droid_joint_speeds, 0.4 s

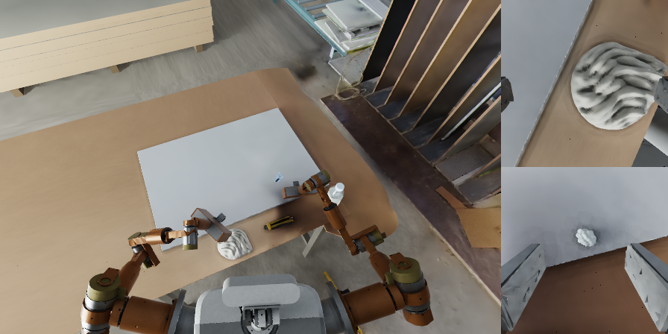R joints 134 -85 -100 -90 18 108 25, 539 -229 66, 35 4 -94, 10 -100 0, 45. L joints 43 88 -40 -125 -35 111 -47, 353 126 160, 30 -30 -90, -71 -71 0, 84. Camera -103 29 1307, 55 -3 -83, -5 -100 0

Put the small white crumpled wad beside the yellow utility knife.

[-0.02, -0.01, -0.02, 0.21, -0.02, -0.21, -0.02, 0.51, 0.00, 0.00, 0.00, 0.00, 0.00, 0.00, 0.00, 0.00]
